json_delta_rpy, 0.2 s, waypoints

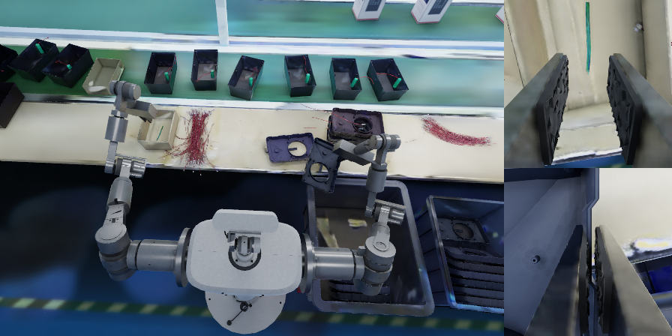R 563 -448 97, 28 14 -95, -29 -93 -22, 3. L 699 533 179, 24 -4 -97, -17 -99 0, 21. Camera -149 -14 1324, 46 1 -89, 4 -100 1

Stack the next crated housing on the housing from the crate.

{"right": {"position": {"x": 27.0, "y": 36.3, "z": -8.4}, "rotation": {"roll": 0.4, "pitch": 5.1, "yaw": -15.0}, "grip": 0.00}, "left": {"position": {"x": 1.4, "y": 0.4, "z": 2.1}, "rotation": {"roll": -0.2, "pitch": 0.1, "yaw": 0.1}}}
